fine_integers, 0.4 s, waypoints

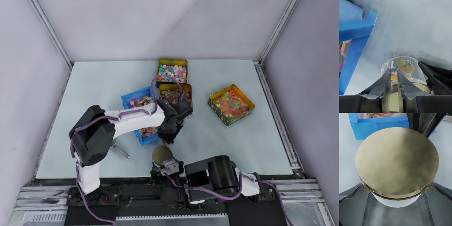R 134 30 25, 96 28 -7, 29 -96 1, 80. L 203 13 66, 14 -10 -99, -59 -81 0, 7. Camera -142 16 859, 53 -2 -85, -3 -100 1
13403,3029,2515,-21433,-3195,-20016,8007,20347,1311,6603,29302,-9598,2476,703

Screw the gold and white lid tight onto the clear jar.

13314,3037,2435,-21503,-3265,-19958,8440,21141,1088,8003,30097,-7732,1656,8160
